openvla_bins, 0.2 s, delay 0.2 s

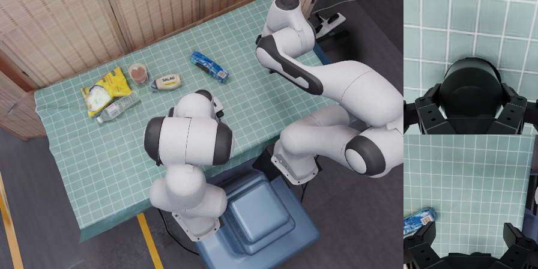R 250 -282 1192, 1 31 95, 45 85 -28, 85. L 2 -41 1397, 0 28 96, 51 82 -24, 70. Camera 1368, 0 -29 -96

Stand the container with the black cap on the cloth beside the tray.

128 128 128 128 128 128 255 126 124 129 128 128 128 90
